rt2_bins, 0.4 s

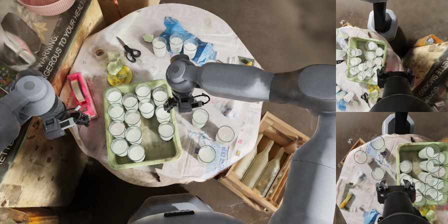R 476 -61 116, 0 0 -100, -5 100 0, 81. L 404 314 211, 0 0 -100, -25 97 0, 77. Camera 130 19 1038, 35 -3 -94, -10 -100 0

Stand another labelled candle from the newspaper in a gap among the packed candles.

0 117 70 121 128 128 103 20 128 128 128 128 128 128 37
